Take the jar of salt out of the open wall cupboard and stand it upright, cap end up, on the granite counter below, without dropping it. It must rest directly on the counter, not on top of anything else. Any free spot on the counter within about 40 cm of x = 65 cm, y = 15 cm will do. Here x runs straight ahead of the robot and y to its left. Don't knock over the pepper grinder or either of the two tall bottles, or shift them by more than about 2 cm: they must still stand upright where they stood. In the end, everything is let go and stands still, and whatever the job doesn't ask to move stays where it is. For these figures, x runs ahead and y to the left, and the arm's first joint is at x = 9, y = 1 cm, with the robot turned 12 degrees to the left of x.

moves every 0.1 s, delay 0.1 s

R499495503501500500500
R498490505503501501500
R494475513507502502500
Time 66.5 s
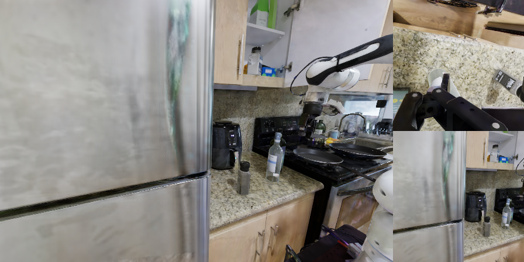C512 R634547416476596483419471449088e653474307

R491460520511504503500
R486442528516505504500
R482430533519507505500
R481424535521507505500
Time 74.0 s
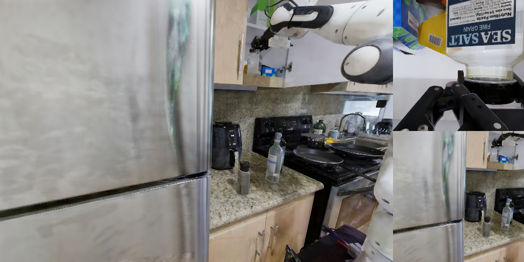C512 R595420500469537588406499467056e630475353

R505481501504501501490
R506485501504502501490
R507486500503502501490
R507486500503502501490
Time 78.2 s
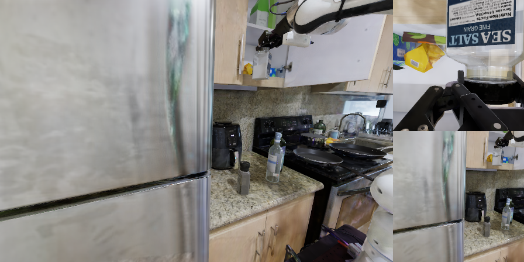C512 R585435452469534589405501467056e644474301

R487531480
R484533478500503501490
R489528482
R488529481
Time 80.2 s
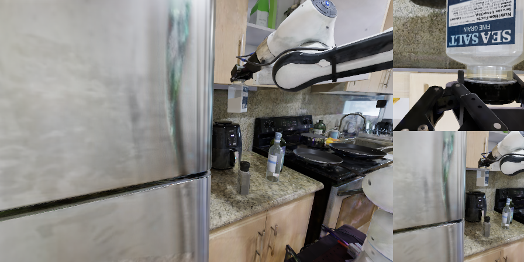C512 R547478424470535589405501468056e634486277

R492521486501503501490
R489524485501503502490
R494519488501503502490
R496522490501504502490
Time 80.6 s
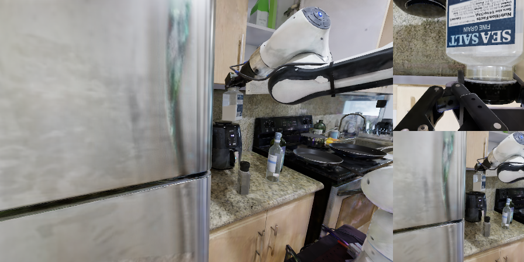C512 R540487418470536589405501468056e631489274

R498525492502504502490
R497530492502504502490
R501522495501504502490
R504524497501504502490
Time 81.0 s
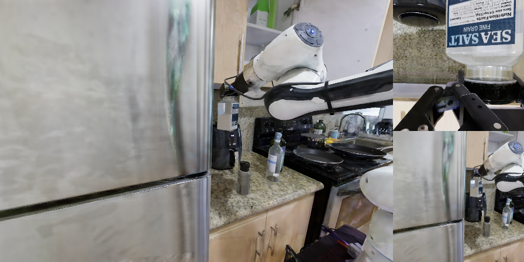C512 R534497414471535589405501468056e628492271

R506525498501503502490
R506531498501503502490
R508523500501503502490
R509525500502504502490
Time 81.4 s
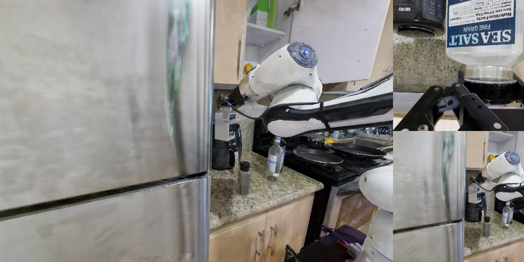C512 R531508412471536589405502468056e625495269

R508526501502504503490
R507531500502504503490
R508524501502504502490
R509525502502504502490
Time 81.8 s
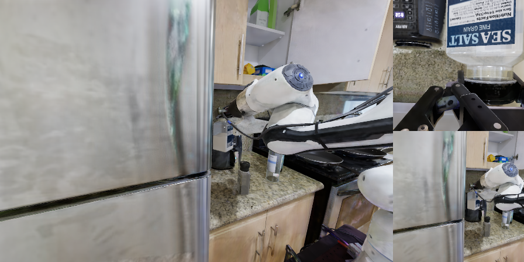C512 R529520410471536588405502468056e621498267

R508525502502504503490
R506530501502504503490
R508522502502504503490
R508523503503504502490
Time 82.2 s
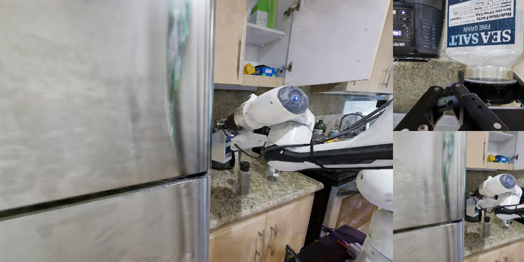C512 R528533408471537588405501468056e617501265

R507523503503504503490
R505528503503504503490
R507521504503504503490
R507521504504504503490
